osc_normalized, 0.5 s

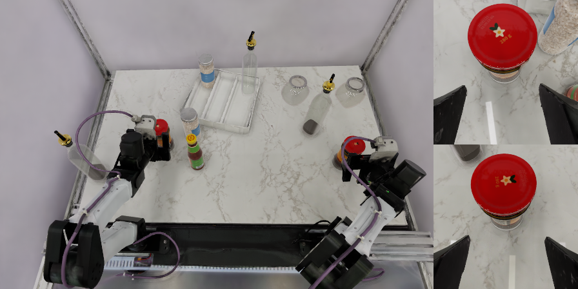R 230 -400 110, 89 4 -46, 4 -100 0, 84. L 313 268 104, 87 -11 -48, -13 -99 -1, 84. Camera -174 0 949, 49 6 -87, 2 -100 -5

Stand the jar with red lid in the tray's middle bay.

[0.000, 0.000, 0.000, 0.000, 0.000, 0.000, -0.99, 0.255, -0.033, -0.150, -0.004, 0.014, 0.004, -1.00]
